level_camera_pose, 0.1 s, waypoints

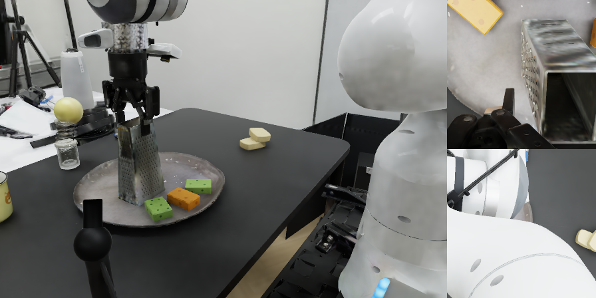R -192 264 711, 0 100 -3, 83 -1 -55, 72. Camera 427, 0 40 92, 100 -1 0
R452566428500600497583499445072

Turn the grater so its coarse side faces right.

R452569428500600500584500445072
